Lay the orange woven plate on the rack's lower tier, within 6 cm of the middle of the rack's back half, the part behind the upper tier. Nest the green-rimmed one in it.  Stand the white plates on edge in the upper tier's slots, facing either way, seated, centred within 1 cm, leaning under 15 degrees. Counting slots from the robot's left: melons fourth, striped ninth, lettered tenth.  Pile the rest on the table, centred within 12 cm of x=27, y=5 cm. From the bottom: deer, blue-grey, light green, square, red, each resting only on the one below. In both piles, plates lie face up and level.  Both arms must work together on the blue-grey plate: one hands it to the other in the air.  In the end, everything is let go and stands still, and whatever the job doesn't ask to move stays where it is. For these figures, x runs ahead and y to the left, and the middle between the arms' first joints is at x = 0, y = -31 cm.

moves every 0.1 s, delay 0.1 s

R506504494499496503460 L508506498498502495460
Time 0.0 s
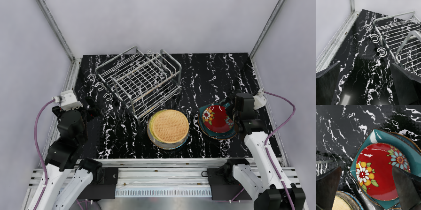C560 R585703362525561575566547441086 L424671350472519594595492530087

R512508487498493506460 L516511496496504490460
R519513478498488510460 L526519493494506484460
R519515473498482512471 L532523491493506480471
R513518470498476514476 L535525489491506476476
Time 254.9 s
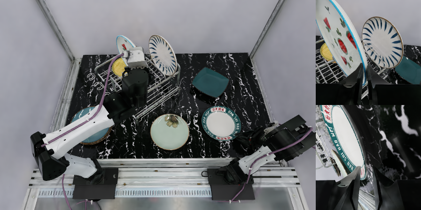C560 R601738341451559564538580454017 L489645378504507600598482498006

R495506504498496502500 L515470497510512489495
R495505504499496502500 L515471497510512489495
R495504503499496501500 L514471497509511489495
R495505504499496501500 L514471497509511489495
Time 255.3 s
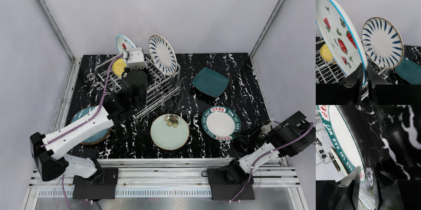C560 R599739343446559560538581455017 L489645378505506600598482497006

R494505505499495501500 L514471497509511489495
R494505505499495501500 L514471497509511489495
R495504504499496501500 L514471496509511489495
R498503502 L514471496509511489495
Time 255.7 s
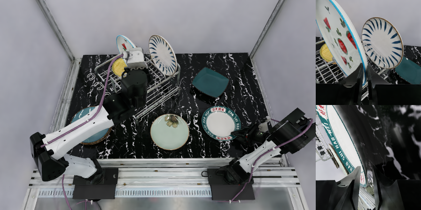C560 R597741344442559556540581457017 L489645378505506600598482497006

L514471496509511489495
L514471496509511489495
L514471496509511489495
L513471497509510489495
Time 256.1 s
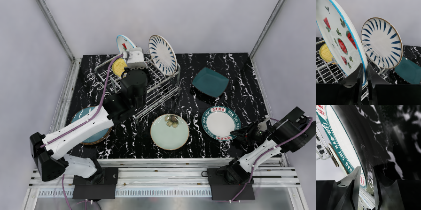C560 R597741345441559555540581457017 L489644377506505600598481495006

L512475498508509491495
L511481499506507493495
L511487500505506494495
L511490501504505495495
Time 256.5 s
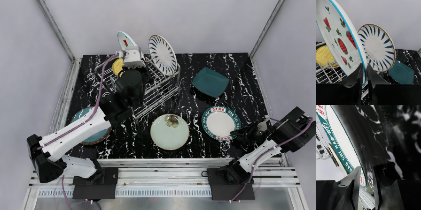C560 R597741345441559555540581457017 L490640377509501600597477491006

L511490501504505495495
L511490500504505495495
L511490500504505495495
L511490500503505496495
L511490500503505496495
L511491500503505496495
L511490500503505496495
L510490500503505496495
L510490500503505496495
L510491500503505496495
L511491500503506496495
L511491500503505496495
L511491500503505496495
L510491500503505496495
L510491500503505496495
L511490500503505496495
R499501500500500500483 L509493500503505496495
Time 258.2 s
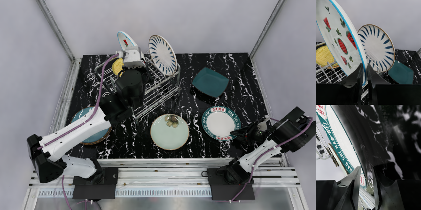C560 R597741345441559555540581457017 L490640377509501600597477491006

R499500500500500500483 L508495500503505496495
R499500500500500500490 L506497500502505495495
R500501499499500499493 L505498500502505495495
R500496499500500500493 L505497500502504494495
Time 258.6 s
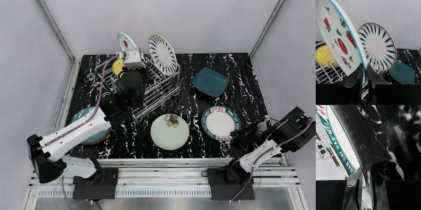C560 R597741345441558556539581457008 L489642377509502600597478492006

R500490499501501500493 L505497499502505494495
R501486499502501501493 L507495499502505494495
R500482500503501501493 L508493499503505493495
R500480500504501501493 L509491500503505493495
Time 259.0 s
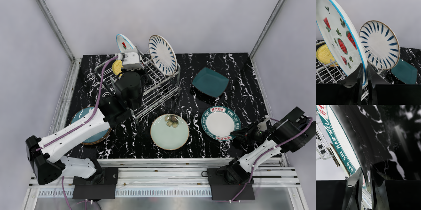C560 R597740345440558556539582457007 L488643377508502600597478492006

R500479501504502502493 L510491500503505493495
R500478501504502502493 L510491500503505493495
R499477502504503503493 L510490500503505493495
R499475502504503504493 L510490500503505493495
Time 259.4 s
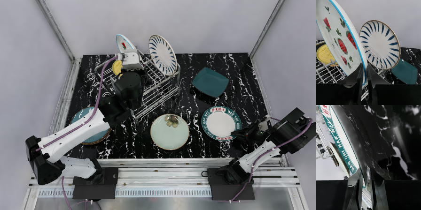C560 R597739344441558556541581459007 L488643377508502600597478492006

R498474503504504505493 L510490500503505493495
R497477502503503506493 L510490500503505493495
R497479503503503506493 L510490500503505493495
R497480504503503506493 L510491500503505493495
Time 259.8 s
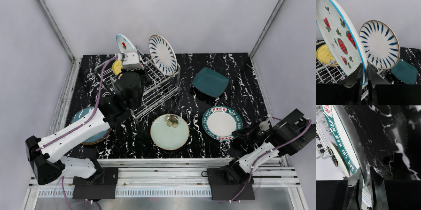C560 R597737344442558557542581459007 L488643377510502600597477491006

R497480504503503506493 L508492500502504494495
R498480504503503506493 L505494500502502496495
R498480504503503506493 L503497500
R498481505503503506493 L502497501
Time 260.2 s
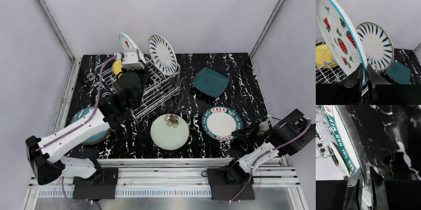C560 R597737344442558557541581459007 L490641377512500599596474488006

R499481505504503505493 L501498500
R499481505504503505493 L501498500
R499481505504503505493
R499481506503504505493
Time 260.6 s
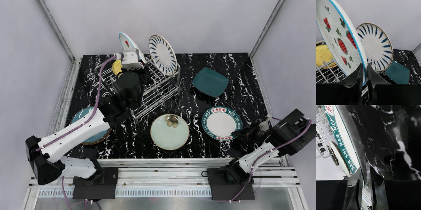C560 R597737343442558557541581459007 L490641377512500599596473488006

R499481506503504506493
R499481506503504506493
R499481505503504506493
R499481505503504506493
R499481506503504506493
R498481506503504506493
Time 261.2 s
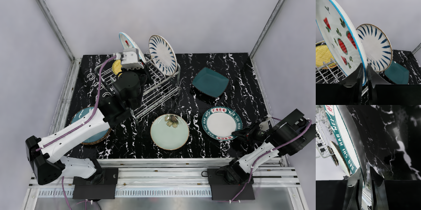C560 R597737343442558557541581459007 L490640377512499599595473488006

R498481506503503506493
R498481506503503506493
R498481506503504506493
R498481506503504506493
R498481506503504506493
R498481506503503506493
R498481506503503506493
R498482506503503505493
R499482506504503505493
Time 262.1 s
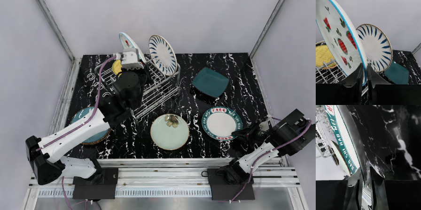C560 R597737343441558557541582459007 L490640377512499599595472488006

R500483506504503505493
R500483506504503505493
R500483506504503505493
R500484507504503505493
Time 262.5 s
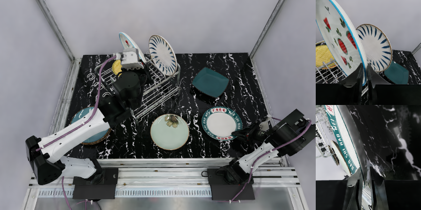C560 R597736343441558557541582459007 L490640377513499599595472488006

R500484507504503505493
R500472507503504505493 L499506500499500499495
R500460507503504506493 L498512500498500498495
R499446508503504505493 L496518499496499497495
R498437509504504504493 L494518499496499496495
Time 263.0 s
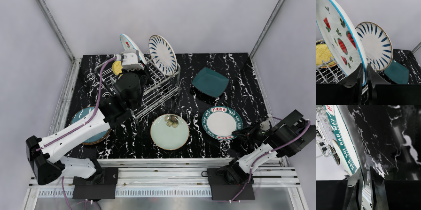C560 R597732343442558557542581460007 L490644376513501599595472488006

R495445507503504505493 L493512500497498496495
R490445509503502504493 L491511500497498496495
R487446512504501502493 L491511500497497495495
R487448514505501501493 L492512500497497496495
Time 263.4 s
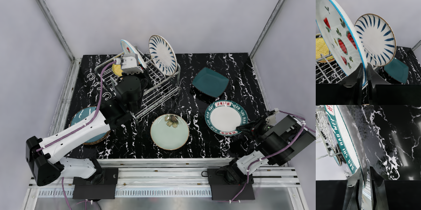C560 R598720345445559559545580461007 L489648376513503599594468489006

R487445520508500496493 L492513500497497496495
R488446523509500494493 L492512500497497496495
R489449524509499494493 L491511501497497496495
R490449527509499492493 L493511501497497497495
